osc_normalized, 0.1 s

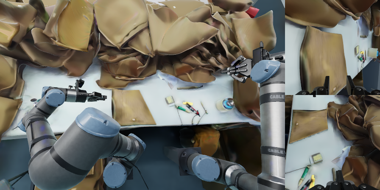R 448 -329 392, 19 61 -77, 98 -13 14, 0. L 424 314 129, 3 -84 -55, 2 -55 84, 31. Camera 173 106 988, 29 -5 -96, -6 -100 3

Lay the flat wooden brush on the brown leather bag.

[0.000, 0.000, 0.000, 0.000, 0.000, 0.000, 1.00, 0.000, 0.021, 0.029, 0.000, 0.000, 0.000, 0.11]
